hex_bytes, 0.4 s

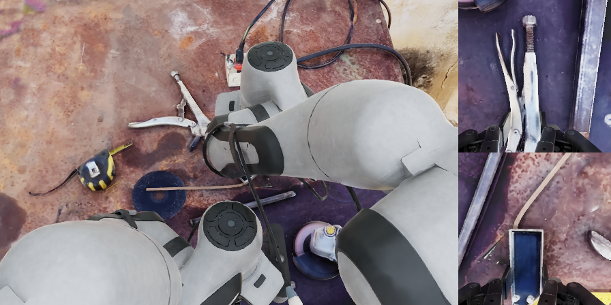R 63 952 478, 0 100 0, -66 0 75, 39. L 0 950 214, 0 100 1, 9 1 -100, 39. Camera 968, 0 89 46, 100 0 0

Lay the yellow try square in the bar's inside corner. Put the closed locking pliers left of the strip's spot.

800800800800800800FFF7CF7F36647FE7FF7E3FF8
